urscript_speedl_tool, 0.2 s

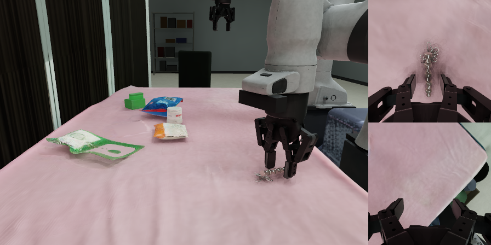R 176 -54 1298, 1 100 2, 80 -2 61, 75. L 195 241 488, 2 100 0, -49 1 87, 40. Camera 266, 0 30 96, 100 0 0

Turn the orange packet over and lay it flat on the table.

speedl(in_tool([-0.066, -0.115, 0.040, 0.02, -0.02, 0.15]), a=5) # right
rq_move(42) # right
speedl(in_tool([0.000, -0.001, -0.089, 0.00, 0.00, 0.00]), a=5) # left
rq_move(117) # left
